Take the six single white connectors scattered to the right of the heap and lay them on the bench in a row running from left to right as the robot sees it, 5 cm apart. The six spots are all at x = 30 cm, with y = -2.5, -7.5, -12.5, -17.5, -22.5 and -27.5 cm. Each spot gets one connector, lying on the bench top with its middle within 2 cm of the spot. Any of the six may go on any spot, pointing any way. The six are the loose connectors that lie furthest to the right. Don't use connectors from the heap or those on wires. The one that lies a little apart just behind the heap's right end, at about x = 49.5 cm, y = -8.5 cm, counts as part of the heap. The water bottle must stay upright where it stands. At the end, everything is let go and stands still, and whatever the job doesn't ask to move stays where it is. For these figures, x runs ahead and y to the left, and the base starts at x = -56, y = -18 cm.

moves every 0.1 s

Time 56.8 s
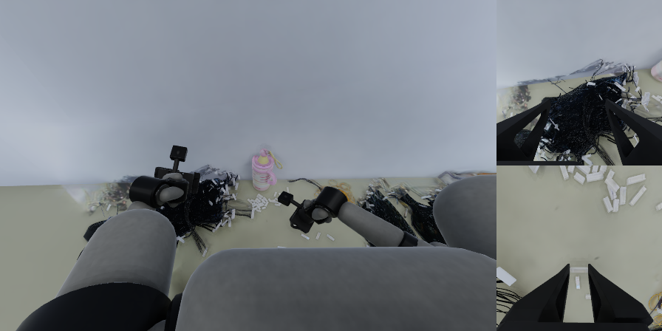C546 R548663325481597515562500579029e605590260 L444623351487566574598521498089e438601238

R492501486
R492502487e502498497
R490503486e502498497
R492502489
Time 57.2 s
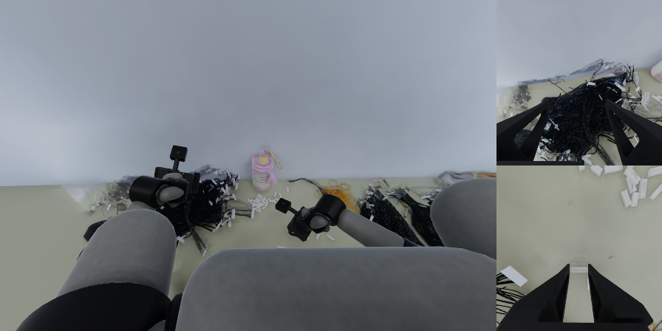C546 R545665320480597515561500579029e605591258 L444623351487566574598521498089e438601238

R496503495
R495503495
R496504495500500500500
R496503496
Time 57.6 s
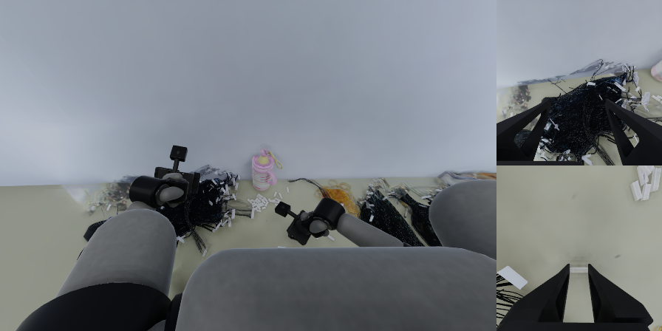C546 R545667318481597514562501579029e605591257 L444623351487566574598521498089e438601238

R497503498e501496504
R496503501e501496505
R497500501
R498498504
